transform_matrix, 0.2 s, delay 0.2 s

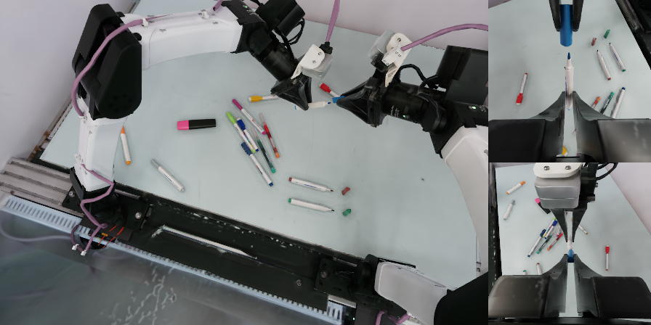R 309 -150 232, 32 88 -34, 95 -31 9, 11. L 333 -86 155, -22 -84 -50, -95 30 -9, 11. Camera -80 -67 712, 38 12 -92, 30 -96 0
right matrix: 0.026 0.947 0.320 0.309 0.350 -0.308 0.884 -0.150 0.936 0.089 -0.340 0.232; gripper: 0.011
left matrix: -0.220 -0.951 -0.216 0.333 -0.452 0.295 -0.842 -0.086 0.864 -0.087 -0.495 0.155; gripper: 0.011

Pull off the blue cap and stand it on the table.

right matrix: 0.009 0.929 0.370 0.305 0.360 -0.348 0.865 -0.174 0.933 0.126 -0.338 0.267; gripper: 0.000
left matrix: -0.135 -0.971 -0.195 0.341 -0.559 0.237 -0.795 -0.063 0.818 0.002 -0.575 0.116; gripper: 0.000
